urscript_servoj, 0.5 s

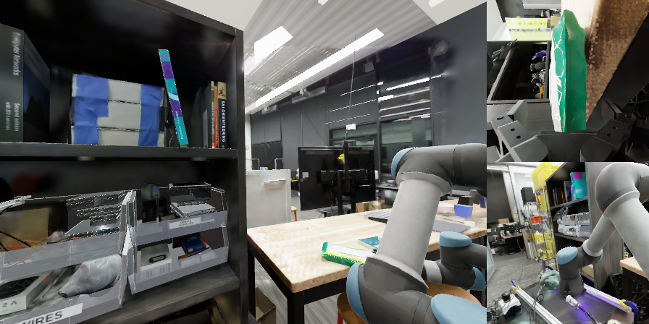R joints -270 -48 102 -60 -34 -85, 343 -384 19, 83 56 -6, -5 -3 -100, 85. Camera -71 473 459, 89 -45 2, -45 -89 -1
servoj([-4.7041, -0.8436, 1.7869, -1.0441, -0.5870, -1.4865])
rq_move(0)

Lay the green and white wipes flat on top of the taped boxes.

servoj([-4.7029, -0.8498, 1.7919, -1.0460, -0.5866, -1.4836])
rq_move(13)
